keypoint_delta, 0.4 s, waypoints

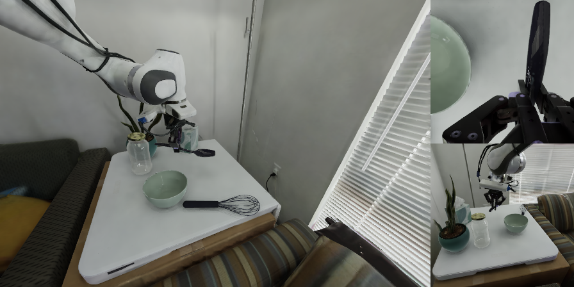R -142 303 542, -3 99 15, -1 -15 99, 15. Camera 439, 2 45 89, 100 -5 0

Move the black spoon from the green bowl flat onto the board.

R470532508519498511499505476
